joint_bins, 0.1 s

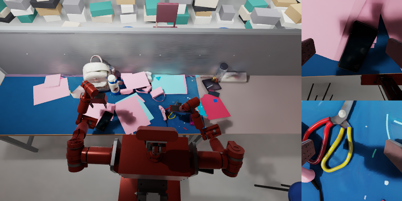R joints 142 -90 -117 -91 18 118 35, 435 -186 66, 36 3 -93, -4 -100 -5, 94. L joints -130 -76 110 -114 -39 141 -41, 404 414 148, 4 -1 -100, 1 -100 1, 94. Camera -156 29 1251, 50 0 -87, 4 -100 2

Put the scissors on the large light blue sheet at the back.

123 130 124 120 124 121 132 147 128 128 128 128 128 128 128 255
